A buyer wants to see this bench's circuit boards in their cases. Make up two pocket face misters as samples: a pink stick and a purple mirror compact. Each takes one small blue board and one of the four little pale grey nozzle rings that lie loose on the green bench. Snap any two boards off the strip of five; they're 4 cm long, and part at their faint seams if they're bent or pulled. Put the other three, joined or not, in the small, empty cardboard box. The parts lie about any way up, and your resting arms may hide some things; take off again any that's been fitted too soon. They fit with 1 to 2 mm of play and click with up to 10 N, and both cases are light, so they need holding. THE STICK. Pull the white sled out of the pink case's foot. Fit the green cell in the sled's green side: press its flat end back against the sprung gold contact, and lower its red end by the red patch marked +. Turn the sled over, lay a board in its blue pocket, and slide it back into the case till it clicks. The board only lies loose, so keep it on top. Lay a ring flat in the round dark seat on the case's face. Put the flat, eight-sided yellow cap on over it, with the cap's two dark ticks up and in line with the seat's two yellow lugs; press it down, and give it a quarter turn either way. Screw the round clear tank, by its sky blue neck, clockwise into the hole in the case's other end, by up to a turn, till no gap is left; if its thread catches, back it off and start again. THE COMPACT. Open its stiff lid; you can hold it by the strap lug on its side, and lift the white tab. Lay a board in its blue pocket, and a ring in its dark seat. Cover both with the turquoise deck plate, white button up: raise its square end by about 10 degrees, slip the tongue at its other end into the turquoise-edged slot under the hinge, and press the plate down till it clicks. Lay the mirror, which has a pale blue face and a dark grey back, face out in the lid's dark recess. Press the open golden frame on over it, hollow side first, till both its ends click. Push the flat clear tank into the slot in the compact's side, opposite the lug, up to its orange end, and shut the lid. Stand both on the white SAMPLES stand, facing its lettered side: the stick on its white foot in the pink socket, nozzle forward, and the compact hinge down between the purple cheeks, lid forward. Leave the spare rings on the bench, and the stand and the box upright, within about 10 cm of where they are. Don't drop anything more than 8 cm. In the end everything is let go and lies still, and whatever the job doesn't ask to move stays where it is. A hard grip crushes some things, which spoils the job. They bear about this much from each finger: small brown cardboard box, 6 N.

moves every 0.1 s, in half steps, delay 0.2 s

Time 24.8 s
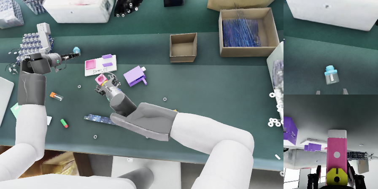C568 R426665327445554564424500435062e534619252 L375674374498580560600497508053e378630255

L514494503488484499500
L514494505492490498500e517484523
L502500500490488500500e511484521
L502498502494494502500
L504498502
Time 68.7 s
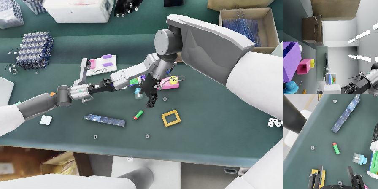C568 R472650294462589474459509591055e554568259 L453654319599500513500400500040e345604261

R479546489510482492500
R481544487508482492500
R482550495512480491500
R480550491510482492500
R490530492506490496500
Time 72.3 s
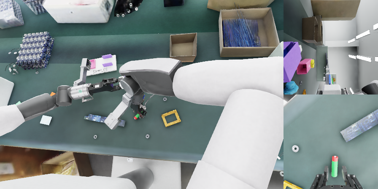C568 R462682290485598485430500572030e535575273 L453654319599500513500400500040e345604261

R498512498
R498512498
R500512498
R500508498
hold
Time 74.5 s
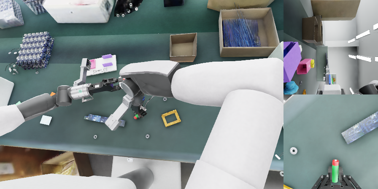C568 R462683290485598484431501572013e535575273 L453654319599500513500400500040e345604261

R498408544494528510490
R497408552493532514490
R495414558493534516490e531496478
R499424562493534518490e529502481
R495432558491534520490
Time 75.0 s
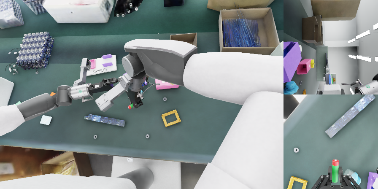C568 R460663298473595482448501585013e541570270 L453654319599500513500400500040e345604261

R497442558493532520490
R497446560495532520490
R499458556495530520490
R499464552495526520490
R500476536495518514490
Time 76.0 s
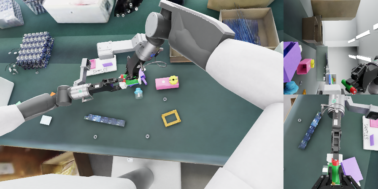C568 R458643319443582491485500599013e547572265 L453654319599500513500400500040e345604261

R500504500498502502490
R500510500
R502518500496502500490
R502522500
R500520498
R500518498498500496490
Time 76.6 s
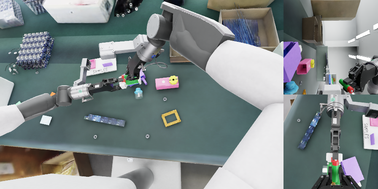C568 R459645319442581491486501599013e547573265 L453654319599500513500400500040e345604261

R502514500500500494490
R502514498502500494490
R504510500502500492490
R506506498500498492490
R508502500502498492490
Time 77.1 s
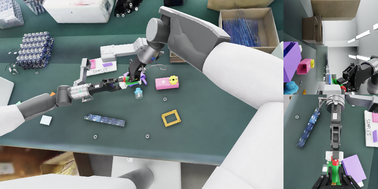C568 R459650320445583491487502599013e546574266 L453654319599500513500400500040e345604261

R512502503502500490490
R512502501501500488490
R512502501501500486490
R508502502503500486490
R504502502503498486490
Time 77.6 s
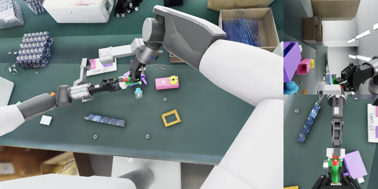C568 R461651319452587491486503599013e544572268 L453654319599500513500400500040e345604261

R504502502501498484490
R504502502501500484490
R504502502503500486490
R504502502503500486490
R504504502503500484490
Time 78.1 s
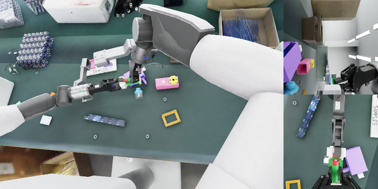C568 R461651319463593492486503599013e541569270 L453654319599500513500400500040e345604261

R504504502503500484490
R502504502503500486490
R500506502503500486490
R500506500501500488490e477482511
R500504500502498490490e478482509
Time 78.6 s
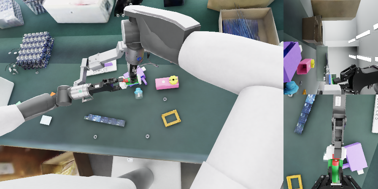C568 R461652319474596494486503599013e537566273 L453654319599500513500400500040e345604261

R502502502502500494490
R504502502
R504502502
R504500502
R504500502
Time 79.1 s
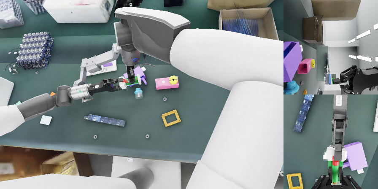C568 R461653319479598495486502599013e533564274 L453654318599500513500400500040e345604261

R504502502
hold
hold
R504502502500500498514
R504502502500500498512
R502502502500500498510
L502496500
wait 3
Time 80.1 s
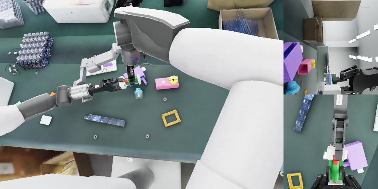C568 R461653319480598494486503599023e533564274 L453654319599500514500400500040e345604261

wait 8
R504496502500500500520
R504488502500500500520
R504480500502504502514
R506474496504506504505 L502502494
R494482468506510510500 L492516500
R486496453509516514500 L492516500
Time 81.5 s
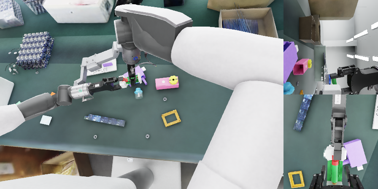C568 R462651319480598495488502599042e535563273 L454652318599498513498400500040e345604261

R481518433507516518500 L494512500e497512488
R479530429505516518500 L496508500e497514488
R478532427501512516500 L496500506
R472538415495510518500 L499490512530498503490
R465546404493510520500 L499482518558496505490
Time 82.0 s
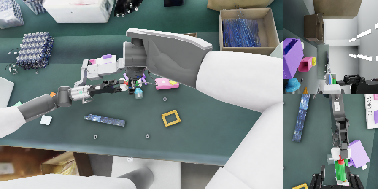C568 R461652312470595511504489599044e548570265 L453656316599501512501400501040e345605260

R472550417495510516500 L502480510562500503490
R475542435497510516500 L500500498560502507490
R473542437495508516500 L500504498561500509490e499514488
R473542439495506516500 L502504498555500509490e499516486
R480526459496504510500 L502500500532498502490
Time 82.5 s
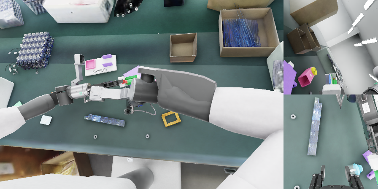C568 R454662295457589514516492598044e554583257 L453654319599500513506412452040e345606259

R484522465494502508500 L500500500532498502490
R483520471494502508500 L500502498540500506490
R485522471494502506500e501528486 L500502500538500506490
R487516475496502506500e499526488 L500504500530500505490
R487512479496502506500 L500504500524500505490
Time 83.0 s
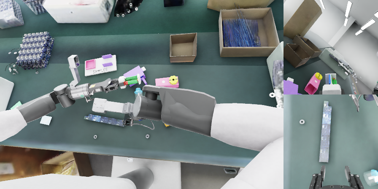C568 R450669286451586513520496598044e556590253 L453653319599499513510437423040e345608258

R489510485 L500506500518500503490
R489508487 L500504500524498505490
R489506489498500504500 L502504500534498506490
R489504489 L502502498538500506490
R494506490498500504500 L500504500536500506490
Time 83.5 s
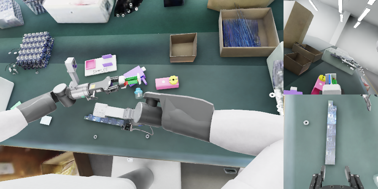C568 R448673282449585512521499598044e556593251 L453653319599500513512462408040e345608258

R494506490 L500504502534500504490
R496504492 L500502504560500507490e508516494
R496500496 L500502504585498512490e508518494
R496498498 L498500506591496510490
R496498500 L498498504591498510490
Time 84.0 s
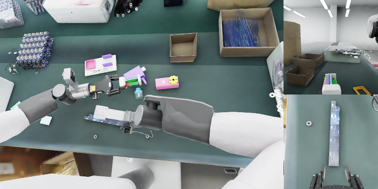C568 R448674281448584512521500598044e556594251 L453654318599500512512506401040e346610258

R496498498 L500498506591498510490
R496498498 L498496506593498510490
L498496506599498509490e514544465
L498494506609498511490e516544465
L496492506619498510490e513534471
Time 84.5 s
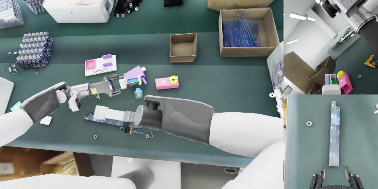C568 R447674281447584512521500598044e556594251 L453655318599501512507574433040e348614256

L496492506629498512490e509524478
L496490500598500507490e505516486
L498486494562502503490
L500488494526502499490
L500494500506500498490
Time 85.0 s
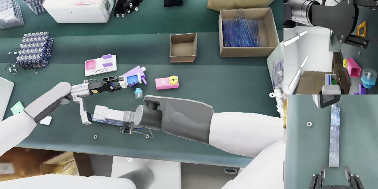C568 R447674281447584512521500598044e556594251 L453655319599501513499600495040e350618252

L498498502
hold
hold
hold
hold
hold
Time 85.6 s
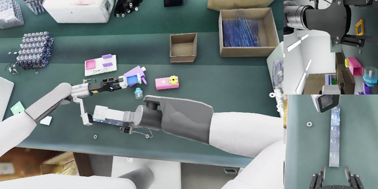C568 R447674281447584512521500598044e556595251 L453654318599500513500600502040e350618252

hold
R498504502
R494508502
R494512504
R498510502
R498510502
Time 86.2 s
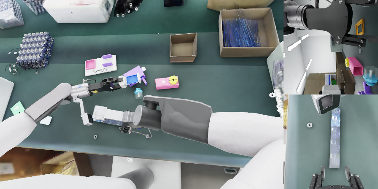C568 R446674281447584512521500598044e555595251 L453654319599500513500600502040e350619252

R498512504
R496514504
R496514504
R496514502
R496514502
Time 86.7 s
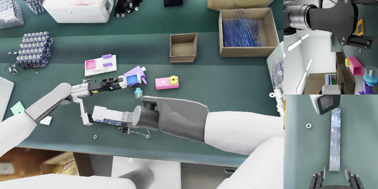C568 R444677281447584511521500598044e553597252 L453654319599500513500600502040e350619252

R496514502
R498512504
R498512504
R496512504
R496514502
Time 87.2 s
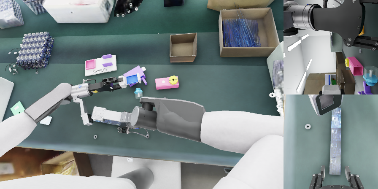C568 R443679281447584511521500598044e552598253 L453654319599500513500600502040e350619252

R496514502
R498514502
R498512504
R498512504
R498512504
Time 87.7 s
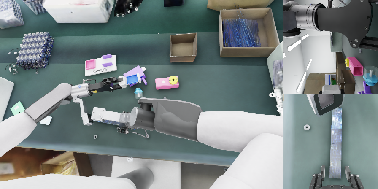C568 R441681281447584511521500598044e550600254 L453654319599500513500600502040e350619252

R500508502
R502504502
R504504502
R504504502
R502504502
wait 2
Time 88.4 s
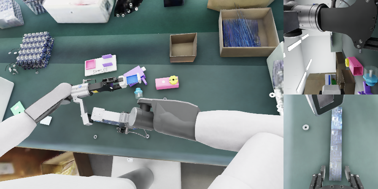C568 R441683282447584512521500598044e549600255 L453654319599500513500600502040e350619252

R502500500500500500470
R502500500500500500470
R502500500500500500481
R500500500500500500489
R500500500500500500489
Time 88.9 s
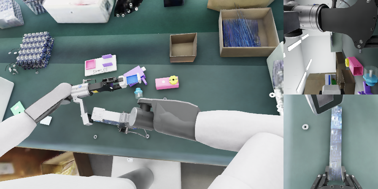C568 R441683282447584512521500598025e550600254 L453654319599500513500600502040e350619252

R500500500500500500489
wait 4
R510500500
R518500499
R538500498
R554500497
R564500499
R566500497
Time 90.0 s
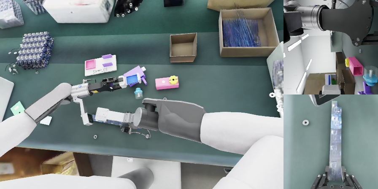C568 R445683281446584511521500598025e553598252 L453654319599500513500600502040e350619252

R568500497
R566498497
R542500500e522490467
R534498500e517494471
R534498496498502498490
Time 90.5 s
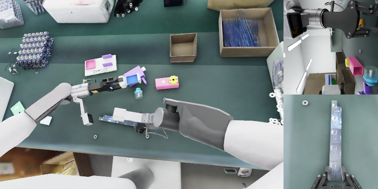C568 R461683280447584512521500598025e562592243 L453654319599500513500600502040e350619252

R536498498
R520498501
R514498499497500488490
R516496499495498478490
R512496499497498486490
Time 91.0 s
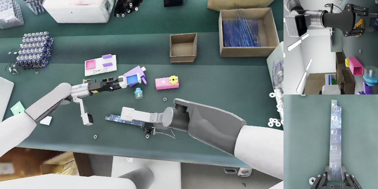C568 R468683280449585511522500598025e564590239 L453654319599500513500600502040e350619252

R506496502497500480490
R502496500492500468490
R500494500492498464490
R500494502492498464490
R498494502492500464490
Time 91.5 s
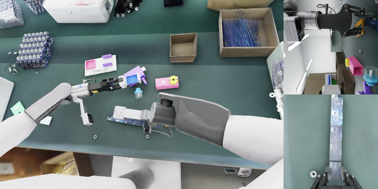C568 R470682280469595506522501598025e560590247 L453654319599500513500600502040e350619252

R498494502494500464490
R500492502495498472490
R506488504497496476490e438416575
R508488508501496486490
R509488516504496494490
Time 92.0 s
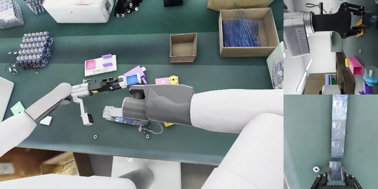C568 R471681278497600498523502597025e546586264 L453654319599500513500600502040e350619252

R504494504
Re494482506
Re494484506
R500498504
hold
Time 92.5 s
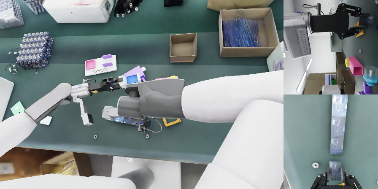C568 R472680279502600499521501598025e542579269 L453654319599500513500600502040e350619252

hold
R498490504
R498484504500500502490
R495466514502496510490
R491454524505492514490e510424496
R488440545507486522490e513406487
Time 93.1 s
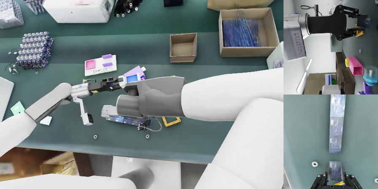C568 R471677280499600499520501598025e543574268 L453654319599500513500600502040e350619252

R489430559509482526490
R491428567507484528490
R489430569505484530490
R494434578499488530490
R496438580491490528490
